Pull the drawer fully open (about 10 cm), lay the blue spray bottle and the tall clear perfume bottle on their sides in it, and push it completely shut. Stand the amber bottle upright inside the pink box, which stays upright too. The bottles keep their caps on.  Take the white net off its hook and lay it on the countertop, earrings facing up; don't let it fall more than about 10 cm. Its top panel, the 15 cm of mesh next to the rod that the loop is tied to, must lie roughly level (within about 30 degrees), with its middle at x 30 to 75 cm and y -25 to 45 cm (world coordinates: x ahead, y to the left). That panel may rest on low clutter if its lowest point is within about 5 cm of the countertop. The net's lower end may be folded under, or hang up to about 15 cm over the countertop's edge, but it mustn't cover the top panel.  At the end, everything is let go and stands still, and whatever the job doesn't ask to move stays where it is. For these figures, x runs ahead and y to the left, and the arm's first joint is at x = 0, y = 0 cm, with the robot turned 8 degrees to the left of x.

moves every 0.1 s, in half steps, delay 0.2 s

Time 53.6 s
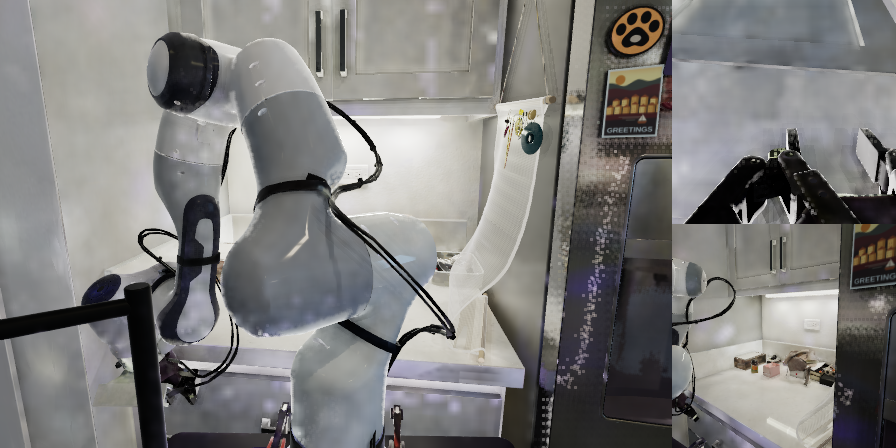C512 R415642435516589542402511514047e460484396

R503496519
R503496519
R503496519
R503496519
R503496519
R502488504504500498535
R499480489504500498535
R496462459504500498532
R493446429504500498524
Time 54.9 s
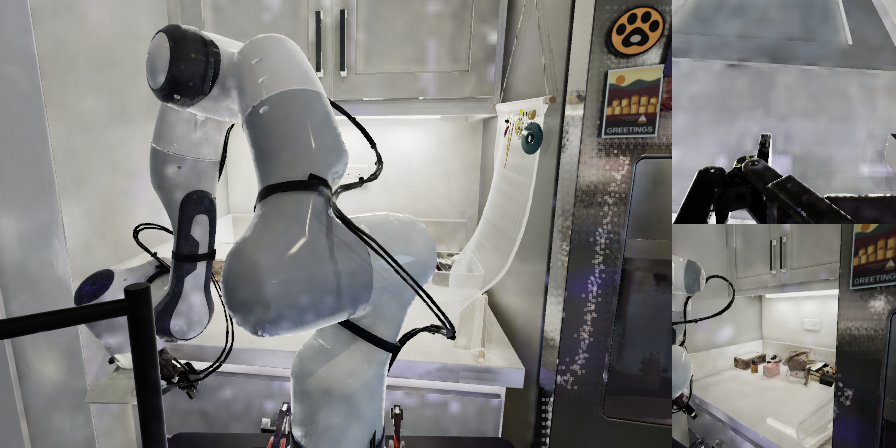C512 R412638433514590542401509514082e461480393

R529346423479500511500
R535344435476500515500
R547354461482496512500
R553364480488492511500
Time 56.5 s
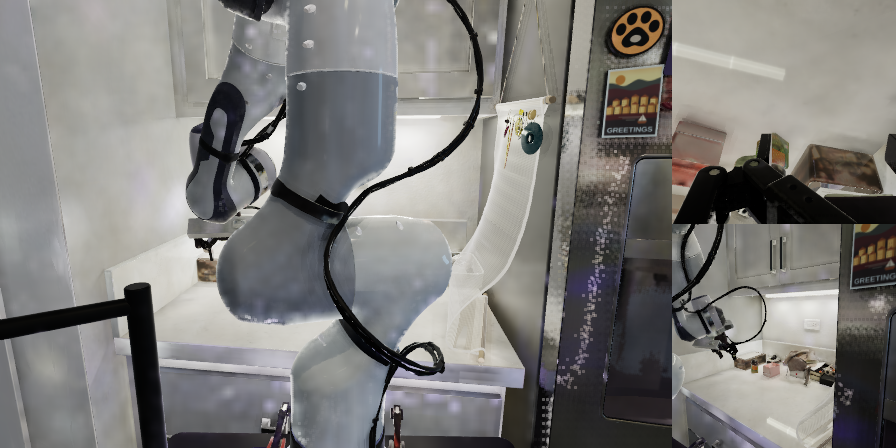C512 R436574480495589546401502486082e491458368

R500510650496492505500
R494520644496494505500
R483526607493496504500
R470526571491498505500
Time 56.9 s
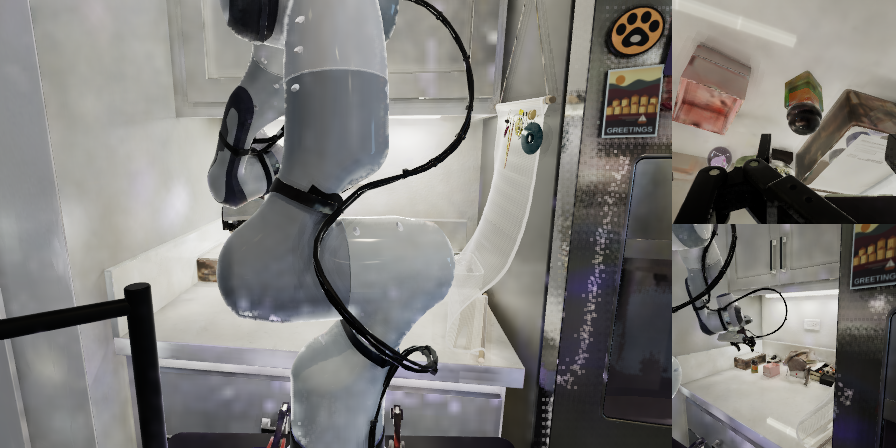C512 R445569506493587549402503481082e492462380

R458522527491498505500
R452516496489498506500
R451512477489498506500
R454510466489498506500
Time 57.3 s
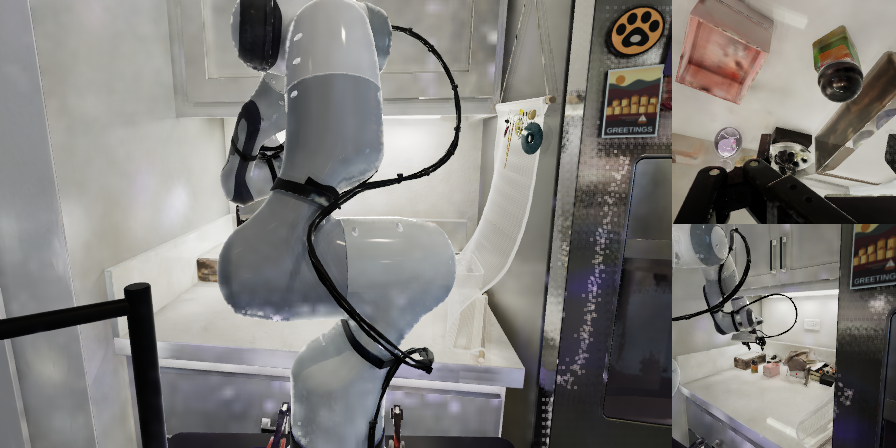C512 R448571522493587550402503480082e491468392

R457510462491498505500
R458510461491498505500
R466510466493500504500
R479508475
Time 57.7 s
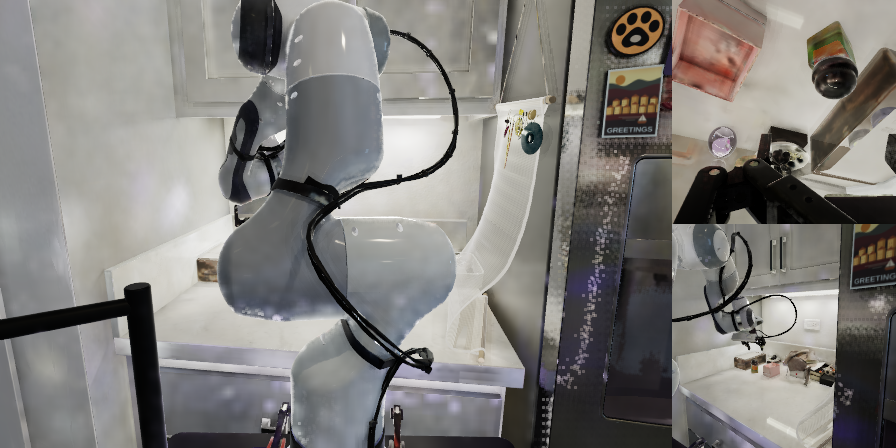C512 R445571521492587548402502480082e491469393

R495504482
R503502489
R505498493
R504494495
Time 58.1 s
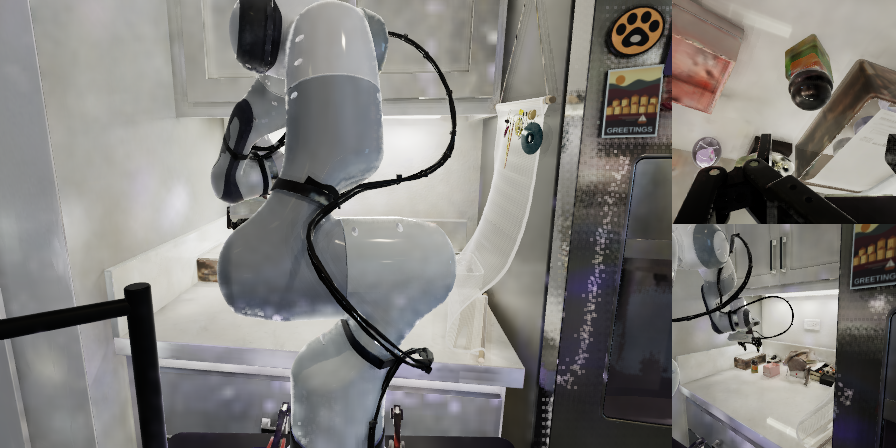C512 R441573518491588546402500479082e491469393

R503492496
R504494498
R502496499
hold
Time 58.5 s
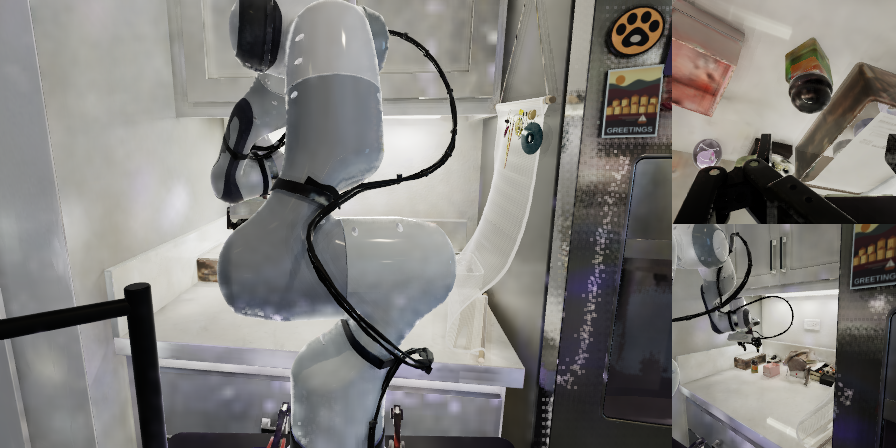C512 R442572518491588546402500479082e491468392

hold
hold
hold
hold
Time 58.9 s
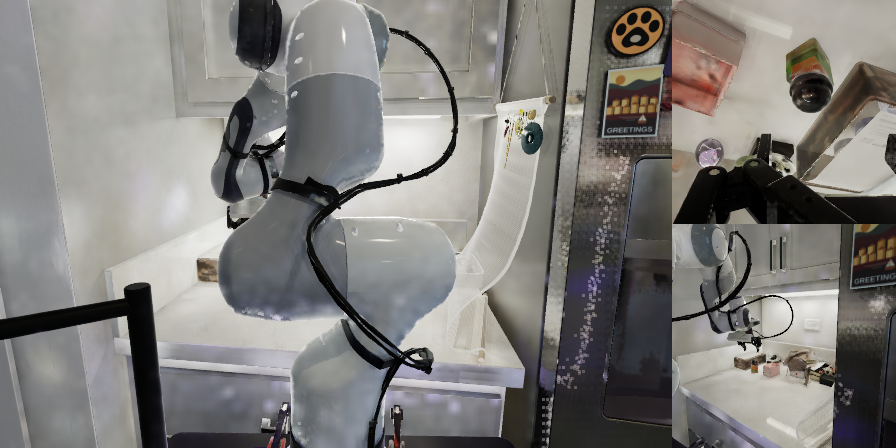C512 R442572517491588546402500480082e491468392

hold
hold
hold
hold
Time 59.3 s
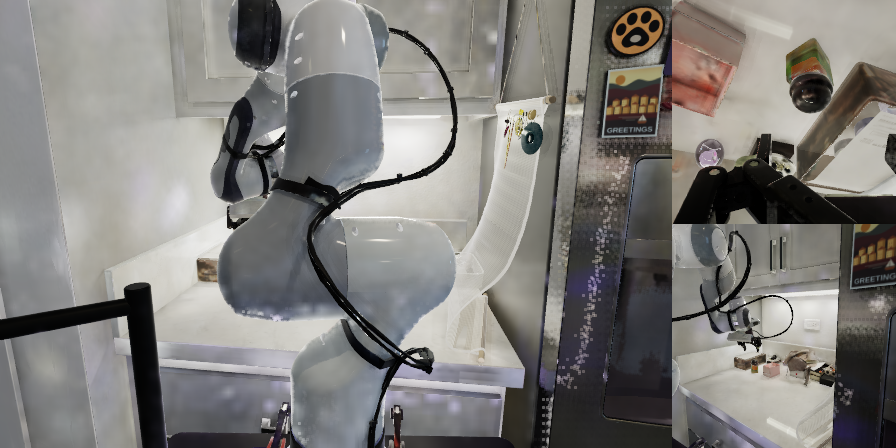C512 R442572517491588546402500480082e490468392

R500510504
R500520509
R499542514500504500500
R495562521500508500500
R493576529502508499500
R490582535503508501500
R489582542503508501500
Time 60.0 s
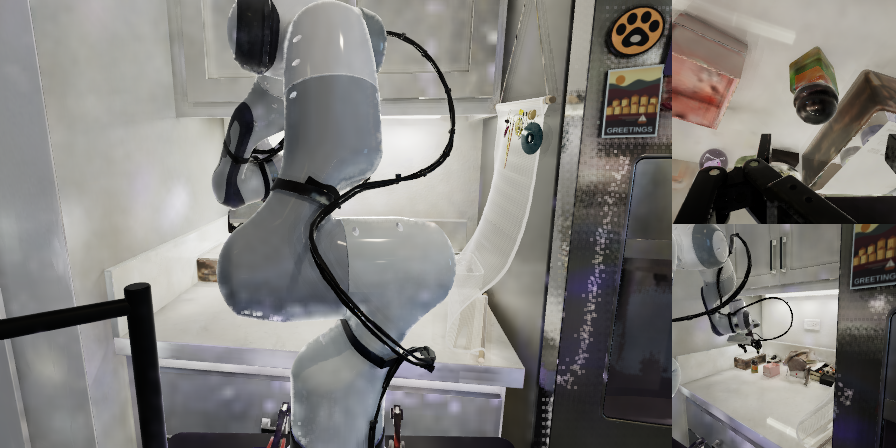C512 R443577517493589545401500483082e490470394

R489580547503508501500
R490566544504506500500
R488552541504506500500
R489532534
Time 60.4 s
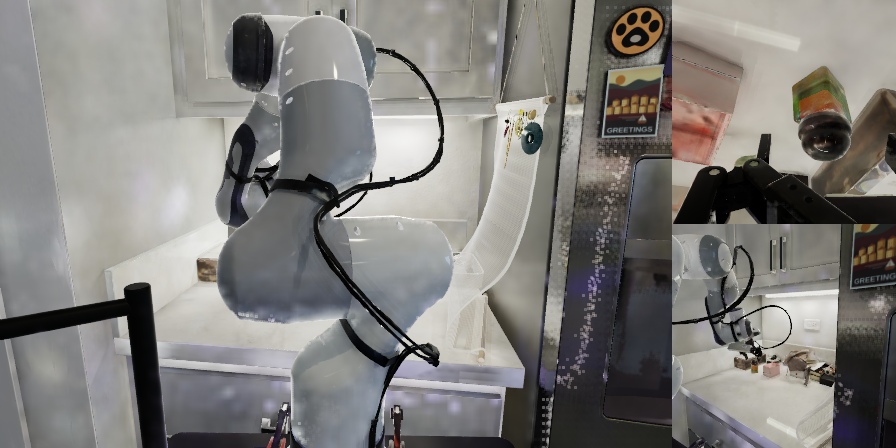C512 R443590520495589545401500489082e487475400

R489516526
R492508523
R494504519
R494506519
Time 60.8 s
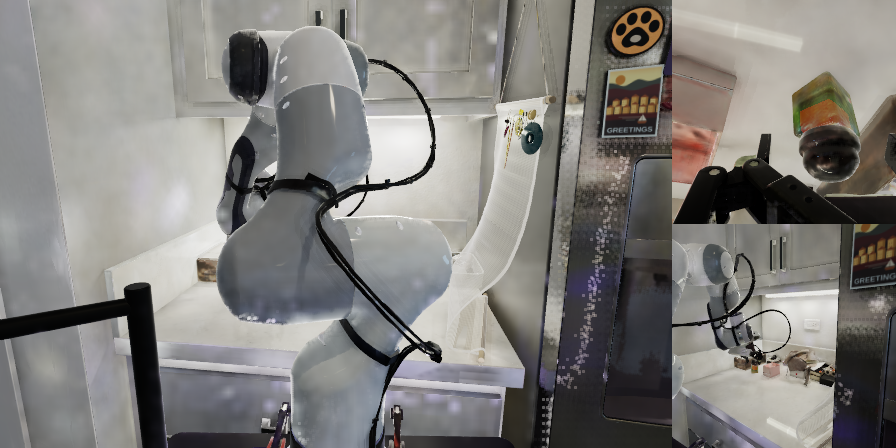C512 R442593521496589545400500491082e485478403

R495506516
R494508515
R497508511
R498504508
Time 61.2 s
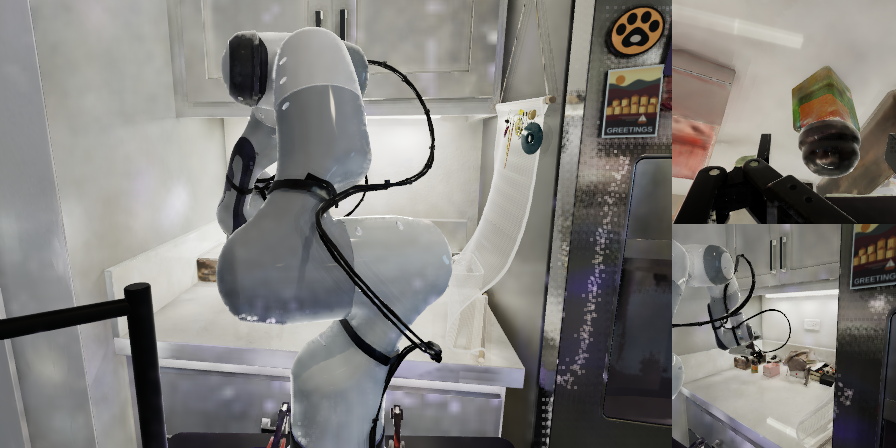C512 R442593523496589546400501491082e485478403

R500502504
hold
hold
R501496497
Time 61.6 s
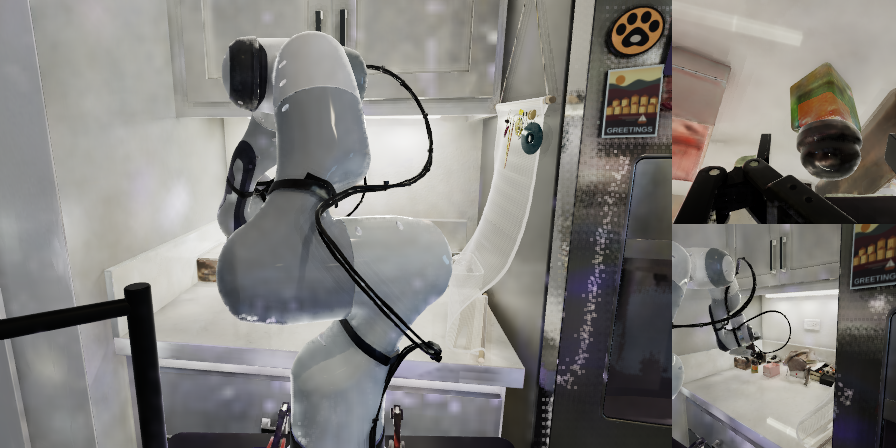C512 R441594524496588547400501490082e484480405

R503498496
R503498496
R503498496
R503498496
R501498497
R500498496
R500498496
R500498496
R500498496500498500460
R500498496500498500460
R500498496500500500460
R500498496500500500460
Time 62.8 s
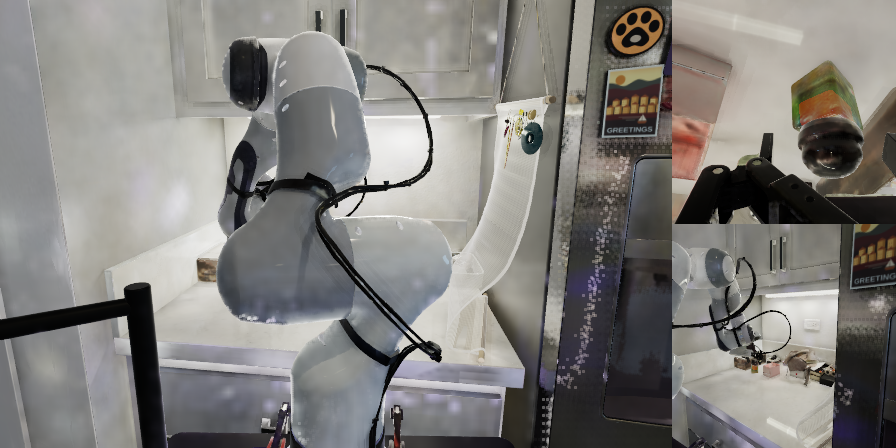C512 R441594524496588547400501490070e484480405

R502500495498500501460
R501504493498500501460
R501506493498500501460
R502506495497500499460
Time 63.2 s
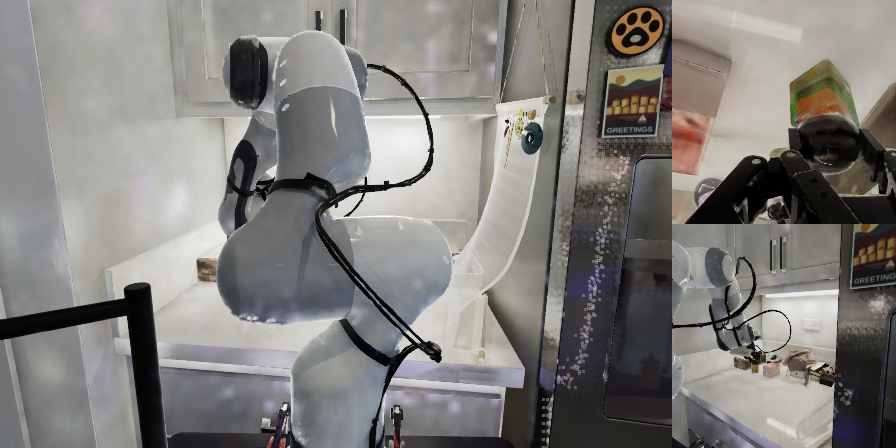C512 R441593525496588547400500490045e485479404

R500506496497500499460
R500506496
R500506496
R500506496
R500506496
R500506496
R501506497
R501506497
R501506497
R501490497
R500474496
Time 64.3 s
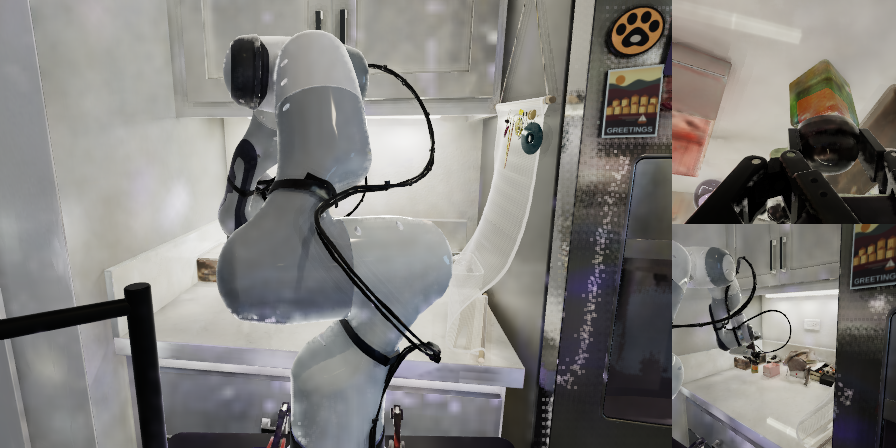C512 R441593524496588547400500490045e485479404

R501428493
R502384495
R506352499505496502490
R514338501505494502490
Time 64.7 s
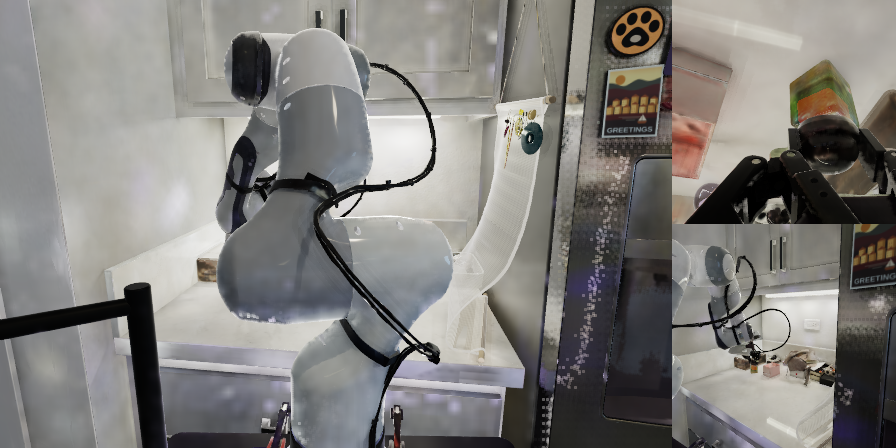C512 R441590522497590544400501490045e486477402

R543372504505480502490
R567410509505468502490
R596450518506454503490
R614476525506446503490
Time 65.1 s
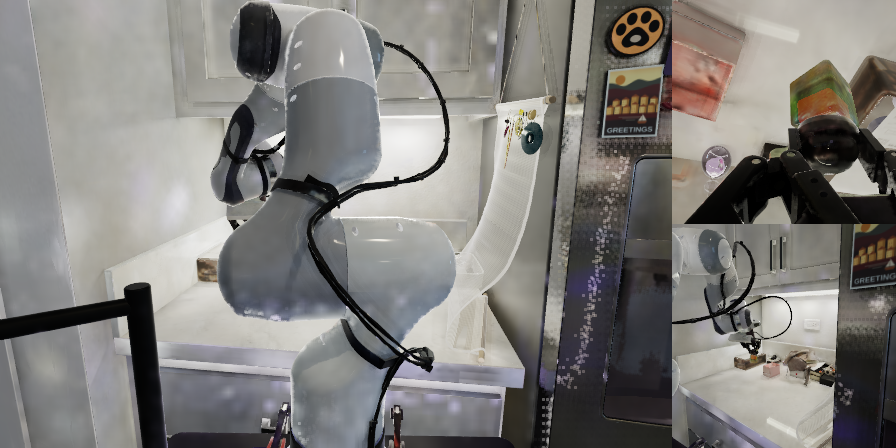C512 R443574521494590544401501484045e491471396

R623486533509440504490
R622486540512438505490
R598484542513448507490e566512512
R573484542512460505490e551514513
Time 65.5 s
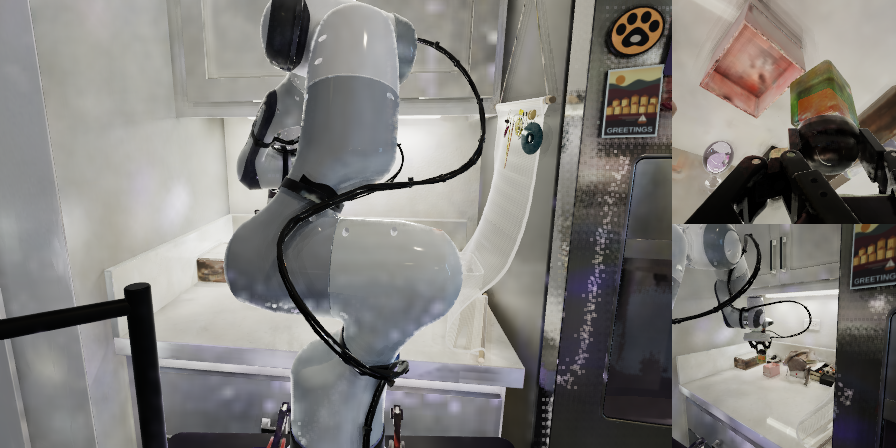C512 R460574521482591537410500457045e502469394

R535478540512476505490
R508470539511488503490
R499466539509496504490
R500466538509500504490
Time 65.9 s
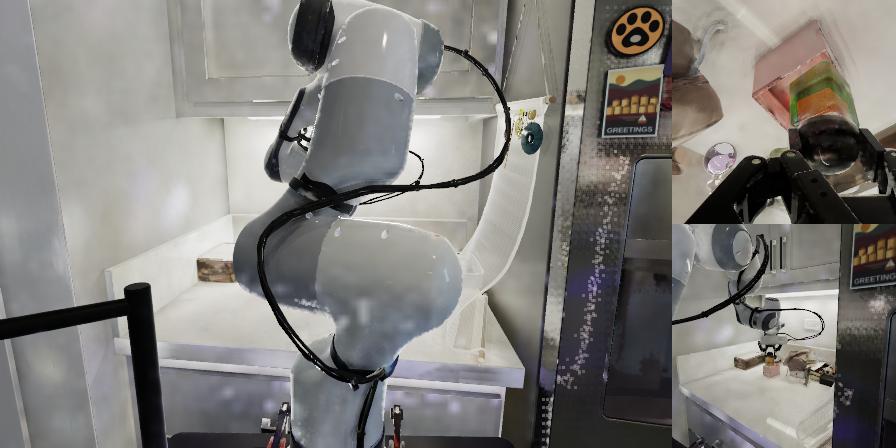C512 R471576521473590534420499440045e510470395

R507466542509502504490
R511468542509502504490
R511472537508502502490
R508484527505502502490
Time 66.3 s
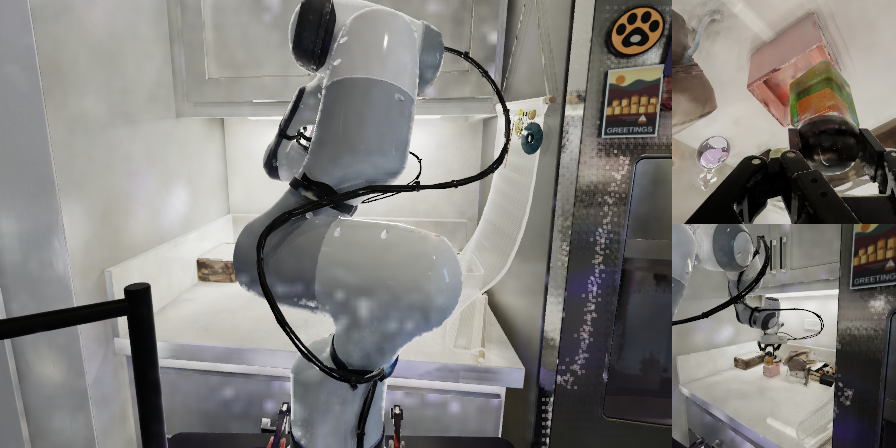C512 R470574523472589535422500438045e510471395

R503494514
R500502504
hold
hold
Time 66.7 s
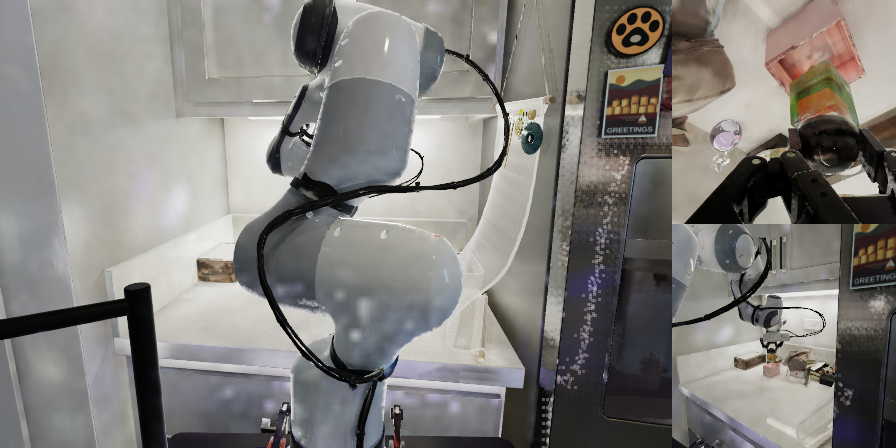C512 R471571526471588537421500438045e511471396

hold
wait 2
R502512499
R503524501
R503548501
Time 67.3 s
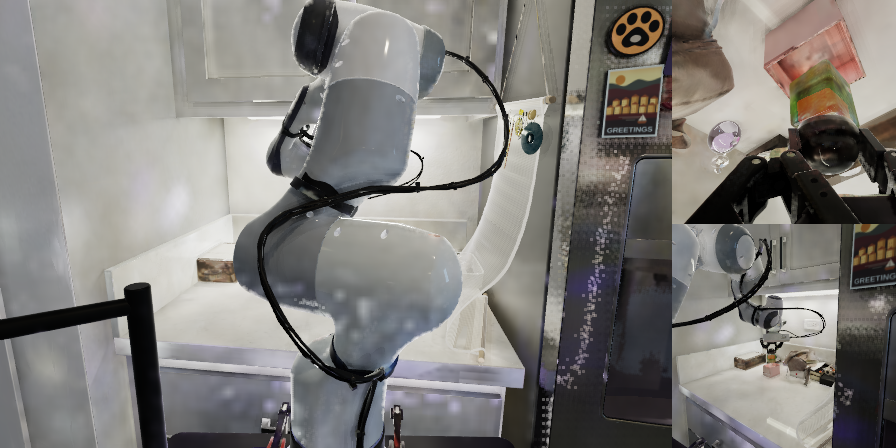C512 R471572526471588537421500438045e511472396

R501566502
R501572502
R502568499
R502552499
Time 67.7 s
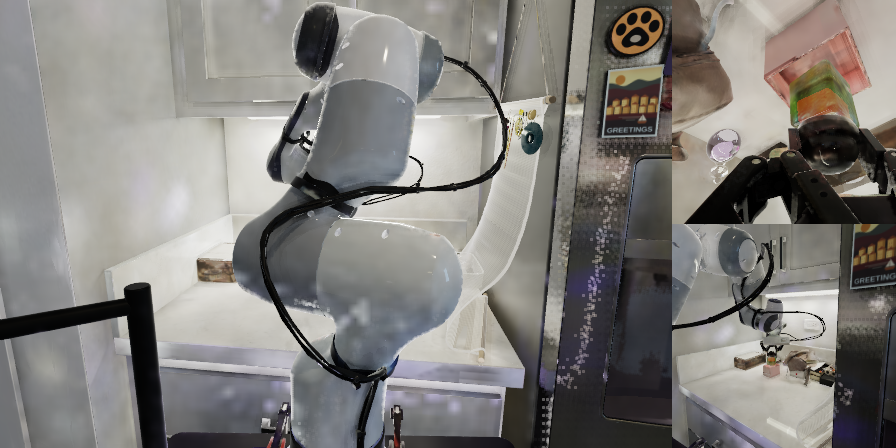C512 R471577527471588537421499439045e511473399

R502536499
R504520498
R504510498
R505508497
